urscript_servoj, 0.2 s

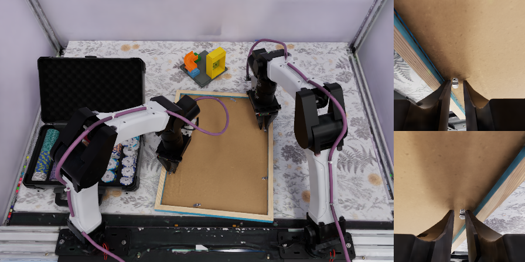R joints 16 129 105 -69 0 5, 373 -191 36, -3 -1 -100, 20 -98 0, 17. L joints -40 109 72 -54 3 -18, 222 97 28, -3 -4 -100, -37 -93 5, 16. Camera -186 -5 929, 51 3 -86, 2 -100 -2
servoj([0.2772, 2.2546, 1.8329, -1.1956, 0.0008, 0.0800]) # right
rq_move(206) # right
servoj([-0.6912, 1.8942, 1.2562, -0.9386, 0.0533, -0.3157]) # left
rq_move(208) # left

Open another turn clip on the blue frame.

servoj([0.2831, 2.2492, 1.8775, -1.2450, 0.0367, 0.0783]) # right
rq_move(190) # right
servoj([-0.6961, 1.8867, 1.2963, -0.9895, 0.0379, -0.3125]) # left
rq_move(190) # left
